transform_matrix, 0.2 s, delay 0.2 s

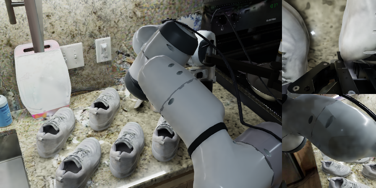R 330 -437 62, -29 37 -88, -83 -56 3, 20. Camera -130 476 883, 53 -63 -57, -77 -64 0
matrix: 0.485 -0.825 -0.289 0.330 -0.738 -0.563 0.372 -0.437 -0.470 0.033 -0.882 0.062; gripper: 0.020

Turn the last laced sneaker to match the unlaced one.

matrix: 0.477 -0.835 -0.274 0.333 -0.741 -0.550 0.385 -0.433 -0.472 0.019 -0.881 0.049; gripper: 0.000
